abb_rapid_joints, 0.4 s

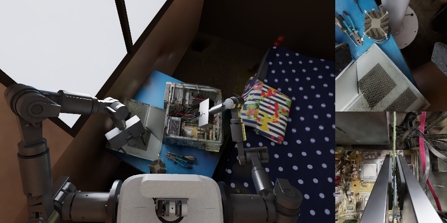R joints 139 -81 -104 -70 50 104 -62, 518 -158 128, 5 52 -85, 99 -11 -1, 3. L joints 137 -94 48 106 6 42 102, 265 168 333, -33 -24 -91, -60 80 0, 94. Camera 7 20 1339, 42 -1 -91, 1 -100 2
T_ROB_R: MoveAbsJ [139.0,-80.8,-103.9,-69.7,50.0,104.1,-61.9], vmax, fine, tool0;
T_ROB_R: g_MoveTo 2.9;
T_ROB_L: MoveAbsJ [136.7,-94.1,47.7,105.8,6.1,42.2,102.4], vmax, fine, tool0;
T_ROB_L: g_MoveTo 94.0;

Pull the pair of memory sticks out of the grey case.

T_ROB_R: MoveAbsJ [139.3,-80.6,-103.6,-70.1,50.3,104.8,-61.6], vmax, fine, tool0;
T_ROB_R: g_MoveTo 0.0;
